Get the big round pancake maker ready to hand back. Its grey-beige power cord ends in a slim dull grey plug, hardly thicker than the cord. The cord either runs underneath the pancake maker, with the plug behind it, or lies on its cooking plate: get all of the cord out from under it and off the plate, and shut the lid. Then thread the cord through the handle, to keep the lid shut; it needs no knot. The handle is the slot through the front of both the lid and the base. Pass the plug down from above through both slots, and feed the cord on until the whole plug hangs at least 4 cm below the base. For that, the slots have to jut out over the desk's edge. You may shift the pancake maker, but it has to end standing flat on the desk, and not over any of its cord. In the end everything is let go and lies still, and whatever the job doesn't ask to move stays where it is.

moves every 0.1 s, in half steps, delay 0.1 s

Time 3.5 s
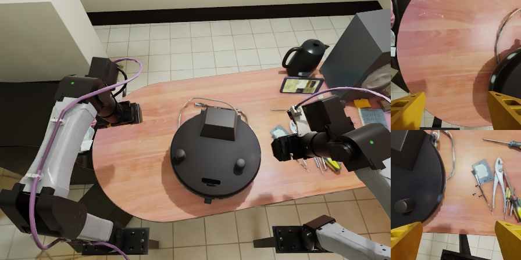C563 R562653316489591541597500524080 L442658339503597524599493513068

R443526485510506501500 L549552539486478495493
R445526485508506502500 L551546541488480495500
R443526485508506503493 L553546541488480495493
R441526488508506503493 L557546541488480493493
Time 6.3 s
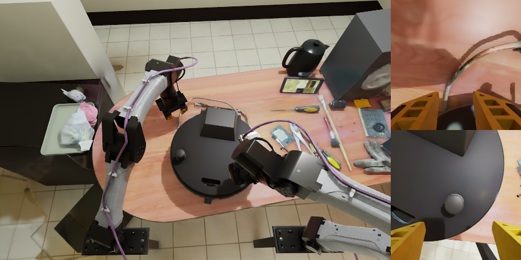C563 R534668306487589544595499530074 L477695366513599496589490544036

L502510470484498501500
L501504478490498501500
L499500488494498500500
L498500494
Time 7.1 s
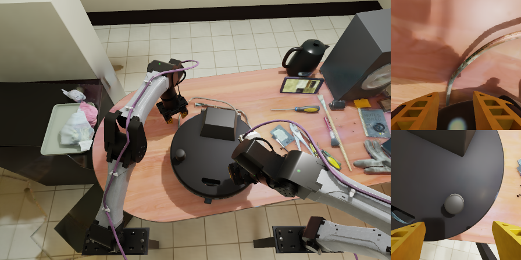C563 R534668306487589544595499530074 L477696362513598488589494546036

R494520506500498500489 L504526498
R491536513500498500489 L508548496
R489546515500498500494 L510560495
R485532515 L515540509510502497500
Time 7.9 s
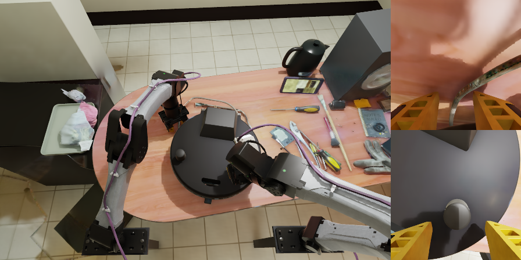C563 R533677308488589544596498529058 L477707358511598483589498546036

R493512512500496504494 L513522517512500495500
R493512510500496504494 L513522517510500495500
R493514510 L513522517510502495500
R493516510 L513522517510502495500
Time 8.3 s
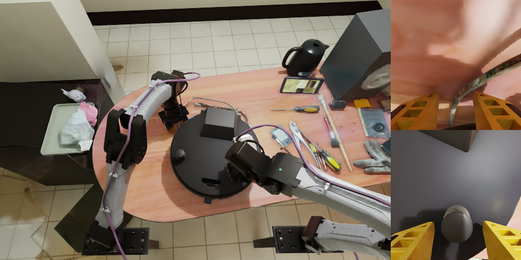C563 R532679310488589544596499529052 L477707358511598484589497546036

R493512508 L513522515510502495500
R492506504 L513522517510502495500
R492502502498494502500 L513522517510502497500
R494500500 L513522517508502498500
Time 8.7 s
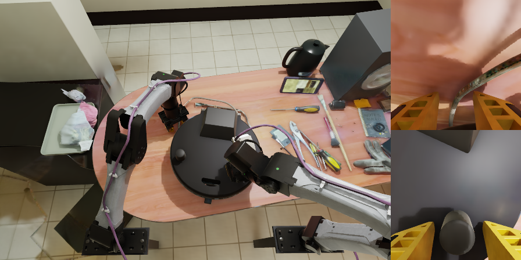C563 R532681311488589545596499529052 L477707358511598484589497546036

R496502500 L513522517508502498500
L513522517508502498500
L513522517508502498500
L513522517508502496500
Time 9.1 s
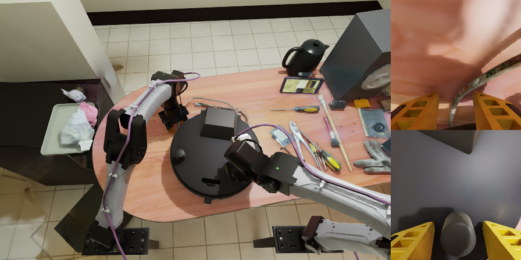C563 R531681311487589544595499530052 L477707358511598484589497546036

L513522517508502498500
L513522517508502498500
L513522517508502498500
L513522517510502495500
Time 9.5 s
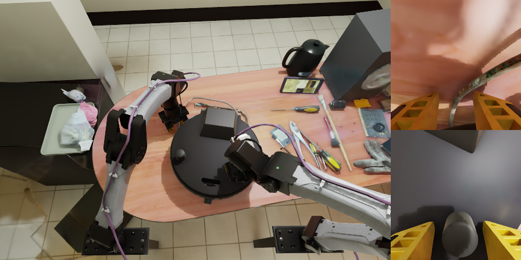C563 R531681311486589543595499531052 L477707358511598484589497546036

L513522517510502495500
L513522517508502498500
R500498500500502500488 L511518513506502498500
R500498500500502500488 L507512510
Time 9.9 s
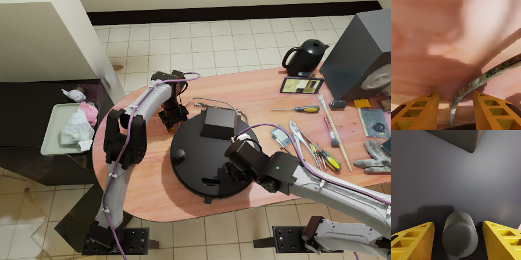C563 R531682311486589543595499531049 L477707358511598484589497546036

R500498500500502500493 L506510508504500498500
R500498500500502500477 L506510508504500498465
R500498500500502500478 L506510508504500498465
R500498500500502502486 L507512510504502498487
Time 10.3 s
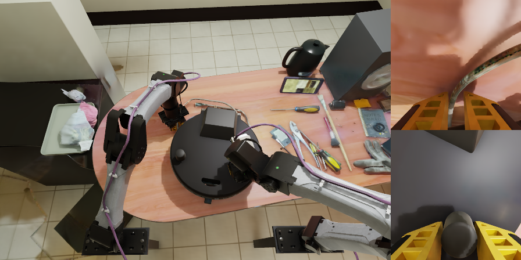C563 R531682311487589543595499531033 L478707358511598485589497546010

R500498500500500502486 L504512508504500500495
R500498500500500500486 L504510508504500500495
L502510506502500500495
L502510506
L502510506
L502510506
L502510506
L502510506
L502510506
L502510506
L502510506
L502510506
L502510504
L502510504
L502510504
L502510506
R500498496 L499492510504504500495
R499500490500496500490 L495474514506508502495
R501502482500494502490 L491462521508510502495
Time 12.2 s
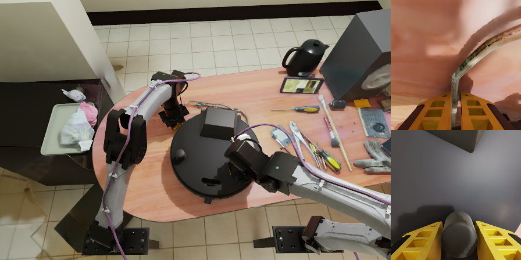C563 R531682311487589543595499531033 L478707358512598485589496546006

R504504474500490500490 L486452527510514501495
R506506462500486500490 L476450526510522503495
R507506451500482500490 L465454522510528507495
R510506441500478500490 L457462521511532511495
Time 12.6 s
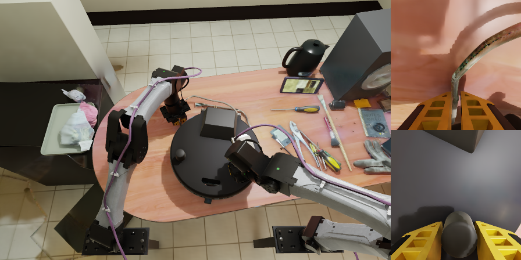C563 R531682311486588545595499531033 L480705363513599491591491541006

R508504435498474498490 L449464525513534511495
R508504431496470498490 L444470530515536513495
R506504432494468496490 L438478532515536513495
R506504430494466496490 L436482538517536513495
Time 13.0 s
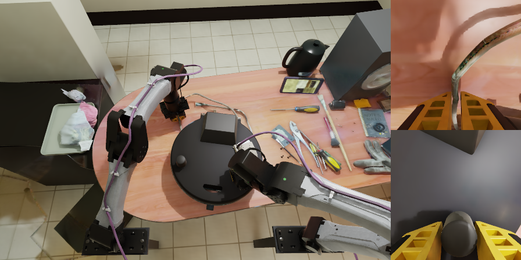C563 R532682306483587546594500535033 L478703366512599495596490526006

R506504428494464496490 L439484544521538513495
R506504428494464496490 L441484550523538513495
R506504428494462496490 L441484554525538512495
R504504428494462496490 L441486552523536513495
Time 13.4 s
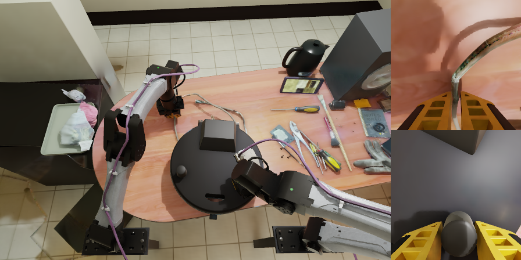C563 R533682300480587545591500541033 L473703371509600500599491509006

R504504430494462496490 L439488552523536513495
R504504434494462496490 L439490552523536515495
R504506438494464496490 L439492552523536515495
R505506444494466496490 L439492552523536515495
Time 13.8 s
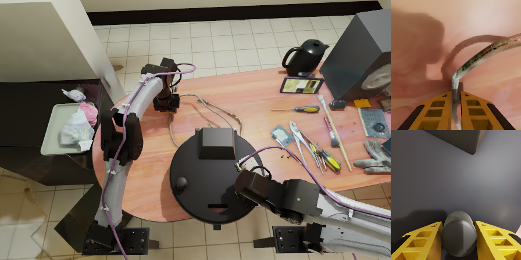C563 R534682294477587543588499548033 L469704376508599506599492492006

R503506450494470496490 L439492554523534515495
R503506456494472496490 L437494556523530513495
R502506462494474496490 L436496560523528513495
R502506464494474496490 L441498552519518513530
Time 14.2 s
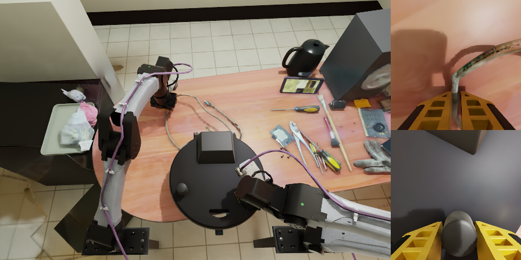C563 R534682292476587543586499551033 L466704380509599512597494476006

R502506464494476496490 L446498539515512511530
R502504464494474496490 L456492531513506511520
R498504468494476496490 L467480524511504509500
R497504476494480496490 L469478520511502509500
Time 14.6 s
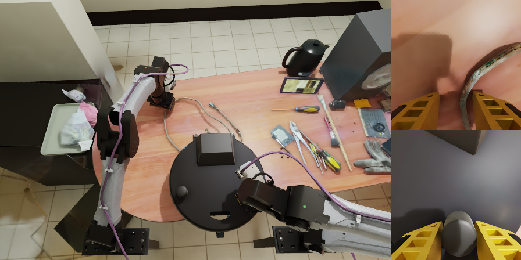C563 R534682290474587542584499554033 L463707384508599515595497471035

R497504484496486496490 L469478520509502509500
R497504490496490498490 L478454505502490506500
R498504492496492498490 L489428489496478502500
R496504494498494500490 L501420476492474500500
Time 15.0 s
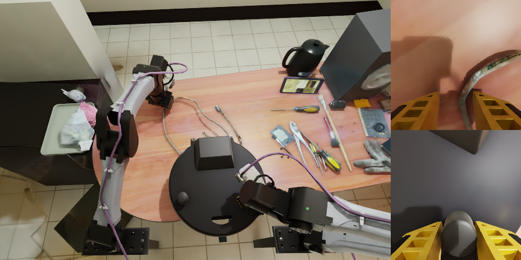C563 R535682288473588539582499558033 L461704386506598518595500470035

R496504494 L511432445480464499500
R496504496 L519446417470458498500
R498504496 L524466396464452496500
R498504496 L531476386464450494500
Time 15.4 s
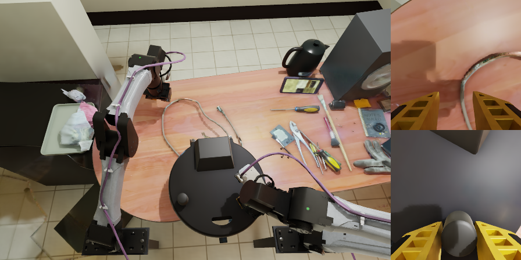C563 R535682288473588539581499559033 L461694384504599516599498485035

R498504496 L535478380466448494500
R500504496 L535466382469448492500
R500504496 L535456392475446490500
R500504496 L537456393477446487500
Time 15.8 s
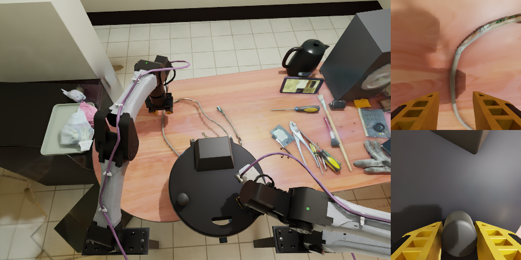C563 R535682288473588539581499559033 L463698369501600500600499508035

R500504496 L541462393477446487500
R500504496 L546466397477446487500
R500504498 L542466427485460487500
R500504498 L540466435487462487500
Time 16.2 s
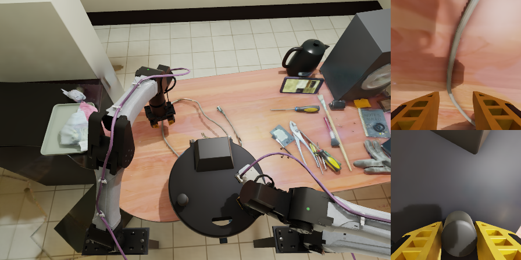C563 R535682288473588539580499559033 L465697355503599489595501531035

R500504498 L536468440489464487500
R500504498 L536468434487464489500
R500504498 L535466448491472489500
R500504498 L535464454491476489500
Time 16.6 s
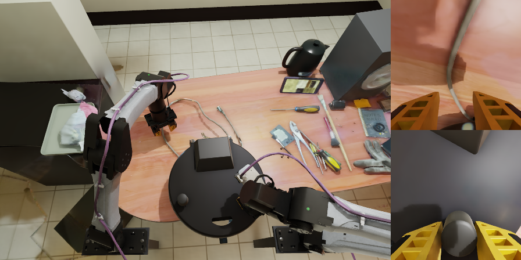C563 R535682288473588539580499559033 L467698348507598484589501545035

R500504498 L531466456491478489500
R500504498 L529468452491480491500
R500504498 L529468452491482491500
R500504498 L529466456491482491500
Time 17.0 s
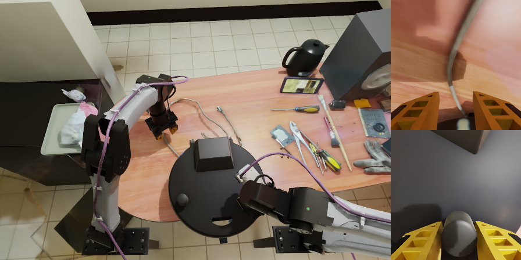C563 R535682288473588539580499559033 L468698345509598482585502552035

R500504498 L529466458493484490500
R500504498 L527466458491484491500
R500504498 L527466458493486490500
R500504498 L526466464494488492500
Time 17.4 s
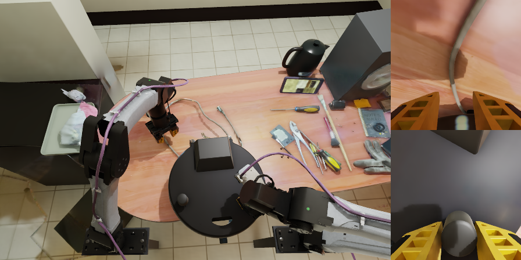C563 R535682288473588539580499559033 L469698342511597480582502557035

R500504498 L524466468496492492500
R500504498 L522466473496494492500
R500504498 L520466473496494492500
R500504498 L520466473496494492500
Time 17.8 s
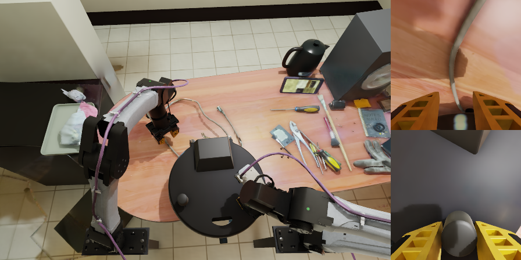C563 R535682288473588539580499559033 L469698341512597480581502558035

R500504498 L520466473496494492500
R500504498 L516470475496496494500
R500504498 L509482477494498496500
R500504498 L501496480492498500500
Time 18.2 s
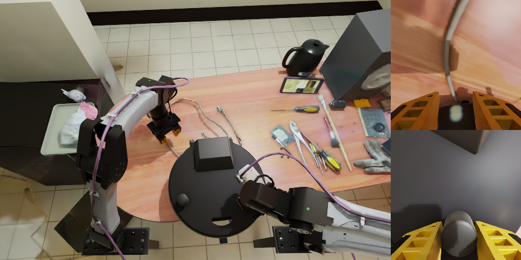C563 R535682288473588539580499559033 L472694340516597482580498560035

R500504498 L495502484492500502500
R500504498 L495502490494500502500
R500504498 L498502494
R500504498
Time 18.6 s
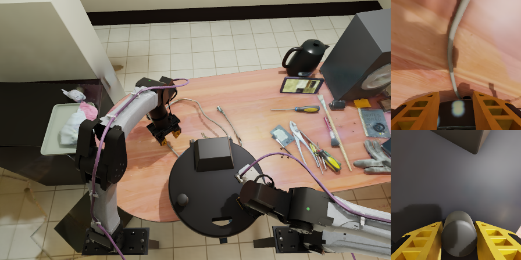C563 R535682288473588539580499559033 L472693338516597479580500561035

R500504498
R500504498
R500504498
R500504498
R500504498
R500504498
R500504498
R500504498
R500504498
R500504498 L507524486492494493500
R500504498 L512542473485490489500
R500504498 L516546471485488485500
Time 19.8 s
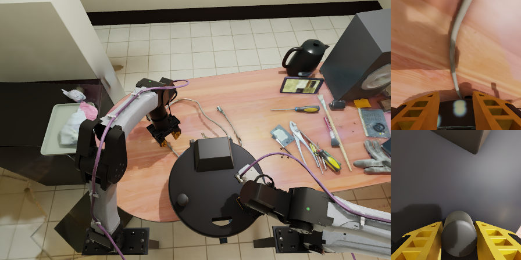C563 R535682288473588539580499559033 L472695336516596476579502561035

R500504498 L521542487491486485500
R500504498 L522538499497488484500
R500504498 L522536503499488486500
R500504498 L518534505499490488500
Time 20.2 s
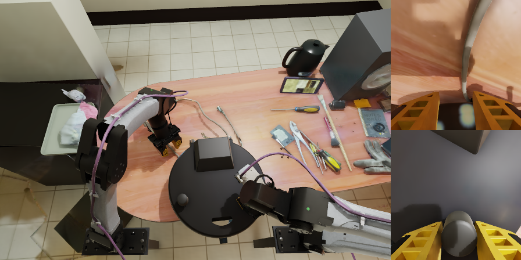C563 R535682288473588539580499559033 L473701330521592468577504564035

R500504498 L517526511501492490500
R500504498 L515524513502494492500
R500504498 L513526511502494494500
R500504498 L512530505502496496500
